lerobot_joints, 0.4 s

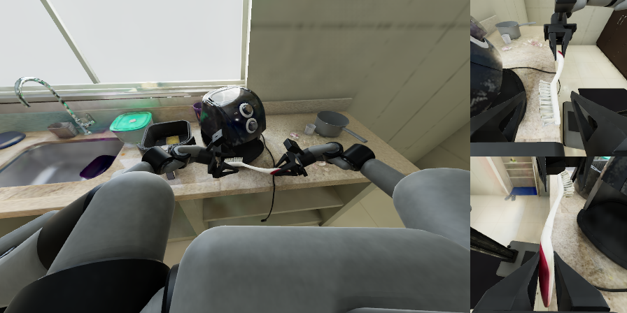R joints 3 62 -5 -131 20 14 -74, 410 -92 104, -12 82 -56, 99 13 -1, 22. L joints 8 64 -2 -139 34 18 -53, 426 67 136, 13 -90 -41, -99 -14 0, 79. Torso joints 701. Base. Camera 62 62 537, 70 0 -71, 1 -100 1
{"right_j1.pos": 2.7, "right_j2.pos": 61.9, "right_j3.pos": -5.3, "right_j4.pos": -131.5, "right_j5.pos": 20.5, "right_j6.pos": 13.6, "right_j7.pos": -73.8, "right_grip.pos": 24, "left_j1.pos": 8.2, "left_j2.pos": 64.3, "left_j3.pos": -1.7, "left_j4.pos": -138.7, "left_j5.pos": 33.7, "left_j6.pos": 17.6, "left_j7.pos": -53.5, "left_grip.pos": 88, "t1.pos": 700.8, "forward.pos": 0.0, "left.pos": 0.0, "turn_left.pos": 0.0}

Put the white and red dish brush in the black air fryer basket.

{"right_j1.pos": 2.6, "right_j2.pos": 62.1, "right_j3.pos": -5.3, "right_j4.pos": -131.5, "right_j5.pos": 20.6, "right_j6.pos": 13.4, "right_j7.pos": -73.6, "right_grip.pos": 0, "left_j1.pos": 8.2, "left_j2.pos": 64.3, "left_j3.pos": -1.7, "left_j4.pos": -138.5, "left_j5.pos": 33.7, "left_j6.pos": 17.6, "left_j7.pos": -53.2, "left_grip.pos": 89, "t1.pos": 700.8, "forward.pos": 0.0, "left.pos": 0.0, "turn_left.pos": 0.0}
